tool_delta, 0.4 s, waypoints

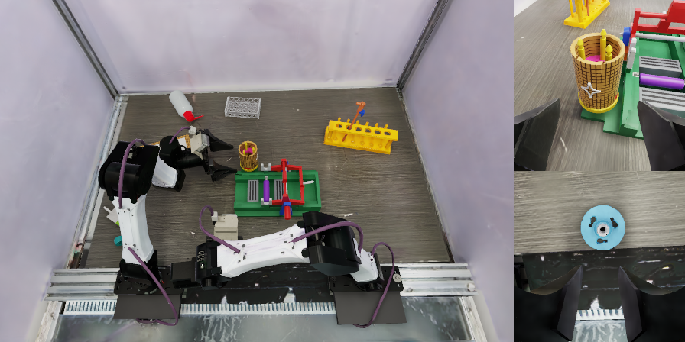R -109 868 214, 2 83 56, 100 1 -5, 41. L -111 860 544, 98 1 19, 19 0 -98, 87. Camera 950, -3 87 50, 100 3 0

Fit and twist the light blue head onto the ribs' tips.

R515502507498510500499 L500502499501500498501
